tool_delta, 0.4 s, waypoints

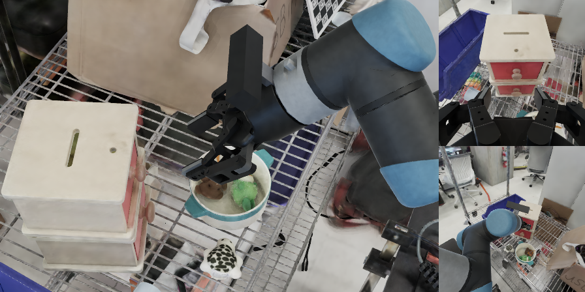R -27 633 447, -70 71 4, 6 0 100, 60. Camera 877, 0 82 58, 100 0 0

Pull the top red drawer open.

R497510608501502498499
